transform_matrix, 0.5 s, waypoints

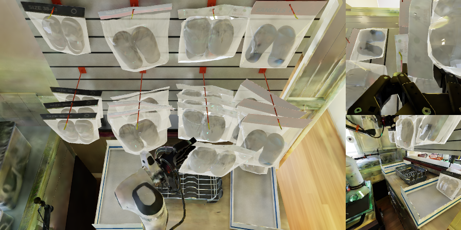R 491 -63 631, 66 -76 1, 1 -1 -100, 43. Camera -16 2 1504, 59 2 -80, 3 -100 0
matrix: -0.755 0.012 0.655 0.491 -0.655 -0.006 -0.755 -0.063 -0.005 -1.000 0.013 0.631; gripper: 0.043

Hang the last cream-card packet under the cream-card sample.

matrix: -0.690 -0.003 0.724 0.492 -0.723 -0.041 -0.689 -0.020 0.032 -0.999 0.026 0.621; gripper: 0.003
